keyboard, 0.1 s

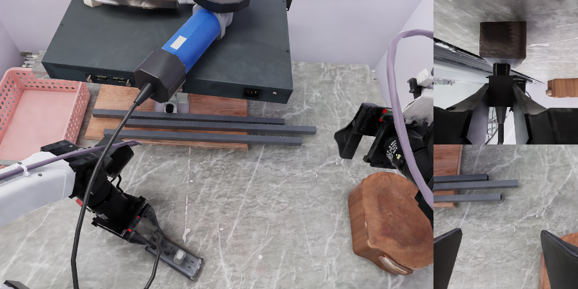R 305 462 304, -5 48 88, 99 13 -2, 88. L -98 628 150, 43 87 -25, 48 2 88, 26. Camera 700, 5 86 51, 100 -6 0

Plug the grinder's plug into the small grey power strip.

L> a1 f2 k1 x26
